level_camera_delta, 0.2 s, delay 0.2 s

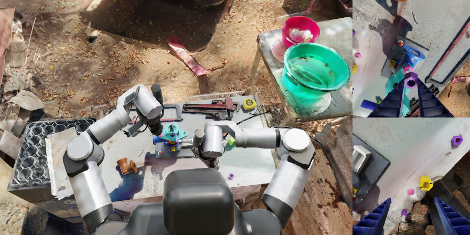R 109 1051 279, 1 100 0, 69 0 -72, 77. L -112 973 416, -1 100 0, -52 -1 85, 24. Camera 1204, -1 90 44, 100 2 0

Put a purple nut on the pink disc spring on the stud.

R500500500500500500499 L510506501500499500486
